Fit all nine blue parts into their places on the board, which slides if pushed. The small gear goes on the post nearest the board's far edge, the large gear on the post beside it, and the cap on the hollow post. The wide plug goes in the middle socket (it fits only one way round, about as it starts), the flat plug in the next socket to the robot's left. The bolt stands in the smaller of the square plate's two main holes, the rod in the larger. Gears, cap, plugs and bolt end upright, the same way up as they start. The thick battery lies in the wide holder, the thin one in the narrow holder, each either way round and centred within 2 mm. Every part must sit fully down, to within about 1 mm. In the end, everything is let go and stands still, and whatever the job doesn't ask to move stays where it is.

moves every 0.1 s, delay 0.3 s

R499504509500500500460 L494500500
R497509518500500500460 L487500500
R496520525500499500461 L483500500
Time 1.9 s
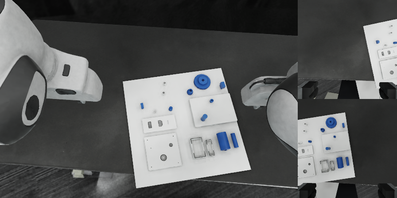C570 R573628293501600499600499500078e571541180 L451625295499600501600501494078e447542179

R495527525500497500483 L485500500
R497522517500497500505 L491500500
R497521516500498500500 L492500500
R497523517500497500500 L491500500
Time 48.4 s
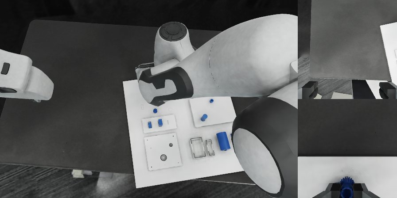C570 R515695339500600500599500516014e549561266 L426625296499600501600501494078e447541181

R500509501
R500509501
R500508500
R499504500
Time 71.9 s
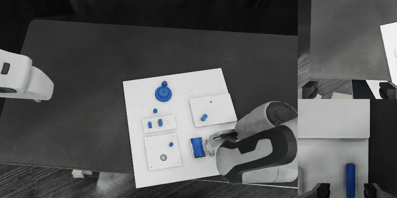C570 R573696286500600500599500516042e572544248 L426625296499600501600501494078e447541181

hold
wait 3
R500504500500500500486
R500506500500500500486
R500508500
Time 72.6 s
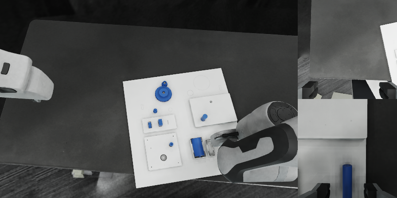C570 R574696286500600500599500517042e573545250 L426625296499600501600501494078e447541181

R500508501500500500508
R500508501
R500506501
R500503501
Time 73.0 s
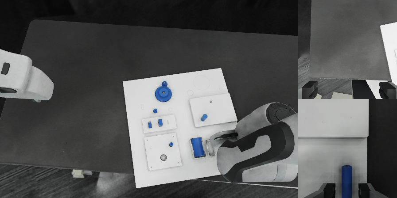C570 R574699286500600500599500517029e573546253 L426625296499600501600501494078e447541181

hold
hold
hold
R499500500500500500471
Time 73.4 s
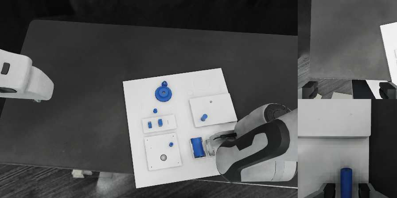C570 R574701286500600500599500517029e573548255 L426625296499600501600501494078e447541181

R499500500500500500471
R499500500500500500485
R500500500500500500487
R500500500500500500487
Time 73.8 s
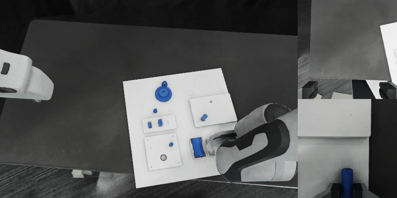C570 R574701286500600500599500517013e573547255 L426625296499600501600501494078e447541181

R500500500500500500487
R497493499
R493486498
R482483493
R473486490
R469493489
R473496491
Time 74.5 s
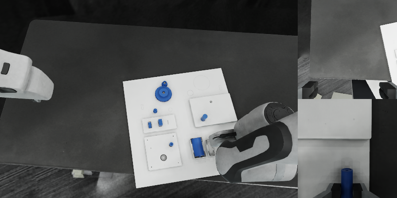C570 R571696286500600500599500517013e571545250 L426625296499600501600501494078e447541181

R480497493
R484497494
R491498496
R493501497
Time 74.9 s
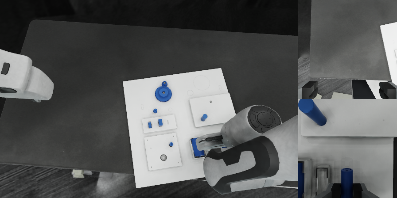C570 R560694282500600500599500517013e566542245 L426625296499600501600501494078e447541181

R494503497
R491504497
R491504497
R493503498
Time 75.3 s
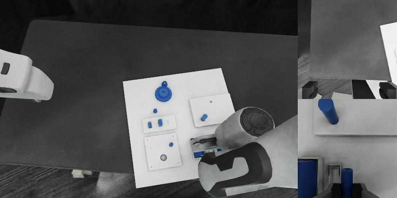C570 R556694281500600500599500517013e564542244 L426625296499600501600501494078e447541181

R493503499
R492503498
R495503499
R498502499
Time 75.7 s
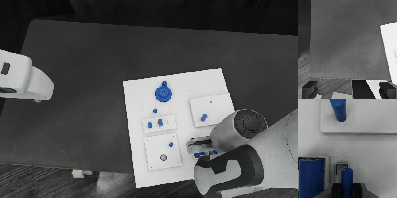C570 R553695280500600500599500517013e562543245 L426625296499600501600501494078e447541181

R500501501
R500500501
R500501500
R501501500
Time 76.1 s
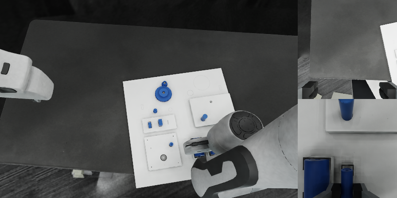C570 R552696280500600500599500517013e561543246 L426625296499600501600501494078e447541181

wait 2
R500503500500501500490
R500506499
R500506499
R500504500
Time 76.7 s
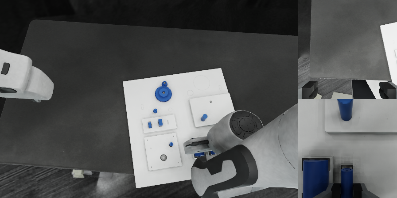C570 R552696280500600500599500516013e561544246 L426625296499600501600501494078e447541181

R500502501
R500503501
R500504500
R500505500
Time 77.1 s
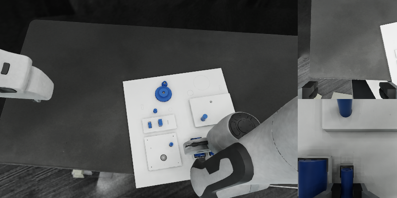C570 R552698280500600500599500516013e560545249 L426625296499600501600501494078e447541181

R500506500
R500504501
hold
hold
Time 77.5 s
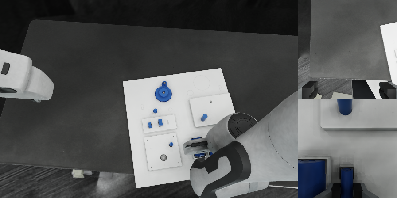C570 R552700280500600500599500516013e560546251 L426625296499600501600501494078e447541181

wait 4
R500500500500500500514
R500500500500500500506
R500500500500500500506
R497500500
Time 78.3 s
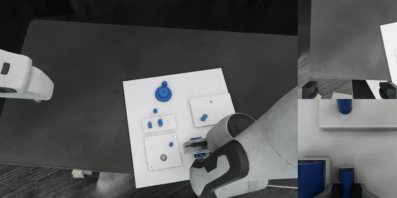C570 R552700280500600500599500516013e560547252 L426625296499600501600501494078e447541181

R497500500
R497500500
R497491500
R497482500
R497470501
R500466501
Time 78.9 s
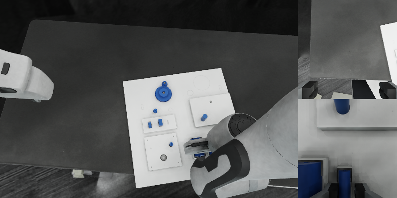C570 R553700280500600500599500516019e561545248 L426625296499600501600501494078e447541181

R498475515
R494485528
R495494530
R495497527
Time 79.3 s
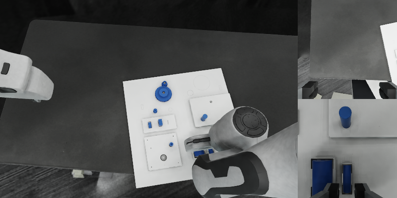C570 R551687282500600501599500516019e563540237 L426625296499600501600501494078e447541181

R496498523
R496500523
R497501520
R498500510
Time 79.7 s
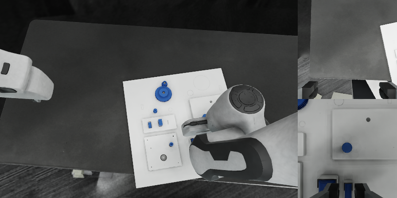C570 R549685294500600501599500516019e564539237 L426625296499600501600501494078e447541181

R499501507
R499503507
R499504510
R498503508
